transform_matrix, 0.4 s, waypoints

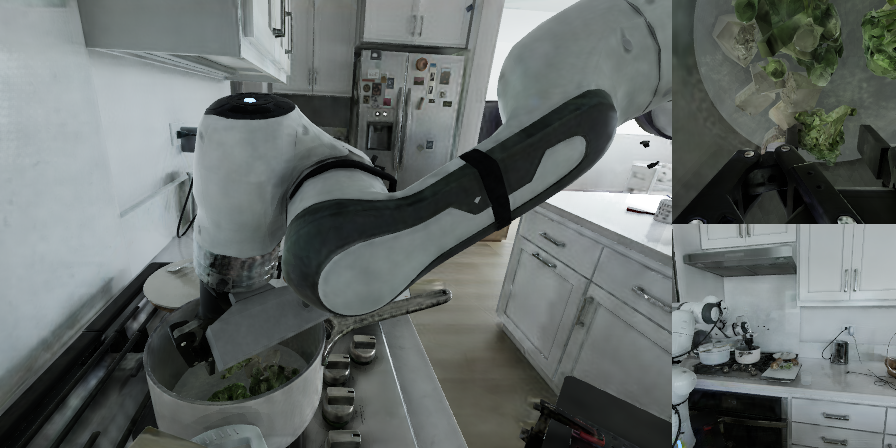R 558 406 74, 27 -4 -96, 14 99 0, 47. Camera 225 584 408, 61 -71 -35, -75 -66 5
matrix: -0.952 0.137 0.274 0.558 0.131 0.991 -0.041 0.406 -0.277 -0.003 -0.961 0.074; gripper: 0.047

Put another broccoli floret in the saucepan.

matrix: -0.950 0.139 0.280 0.554 0.134 0.990 -0.040 0.406 -0.282 0.000 -0.959 0.070
